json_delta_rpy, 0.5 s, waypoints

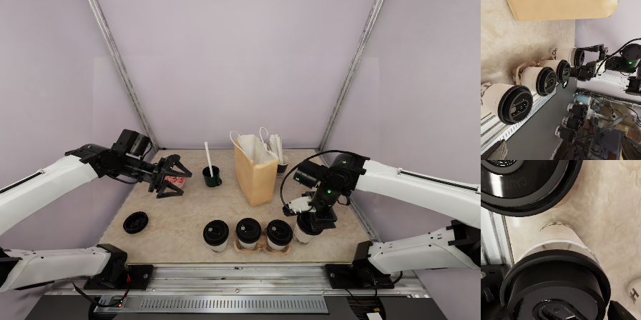R 135 -254 153, 4 1 -100, 100 1 4, 76. L 187 180 277, 0 -88 -47, 2 -47 88, 94. Camera -155 -4 663, 77 0 -64, 0 -100 0

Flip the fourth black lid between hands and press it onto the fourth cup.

{"right": {"position": {"x": 1.7, "y": 1.1, "z": -6.5}, "rotation": {"roll": 1.1, "pitch": -1.1, "yaw": -1.0}, "grip": 0.69}, "left": {"position": {"x": -0.2, "y": 0.1, "z": -0.6}, "grip": 1.00}}
